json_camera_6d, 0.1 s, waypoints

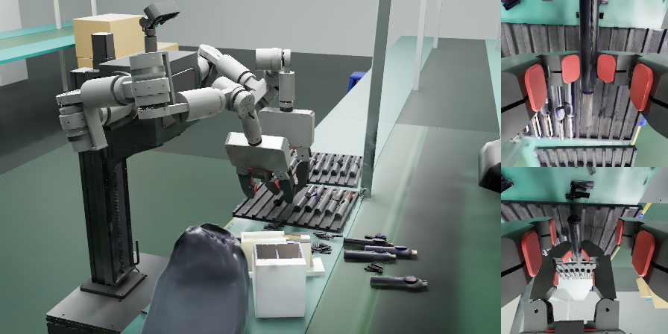R 64 86 1901, 18 56 81, -95 -12 29, 106. L 117 89 1989, 0 94 33, -93 -12 34, 3. Camera 852, 0 -94 -34
{"right": {"position": [0.064, 0.086, 1.901], "rotation": [-0.257, 0.821, -0.510, -0.950, -0.119, 0.288], "gripper": 0.106}, "left": {"position": [0.117, 0.089, 1.989], "rotation": [-0.356, 0.314, -0.880, -0.935, -0.115, 0.337], "gripper": 0.003}}

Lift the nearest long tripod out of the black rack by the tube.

{"right": {"position": [0.074, 0.083, 1.907], "rotation": [-0.257, 0.815, -0.519, -0.951, -0.118, 0.286], "gripper": 0.106}, "left": {"position": [0.117, 0.089, 1.989], "rotation": [-0.366, 0.314, -0.876, -0.930, -0.122, 0.346], "gripper": 0.000}}
